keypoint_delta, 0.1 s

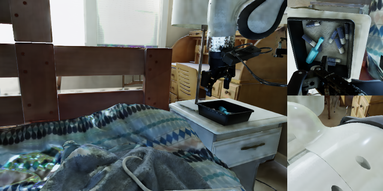R 288 170 730, 16 96 22, -86 24 -45, 87. Camera 374, 1 26 97, 100 -4 0

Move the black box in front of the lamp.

done
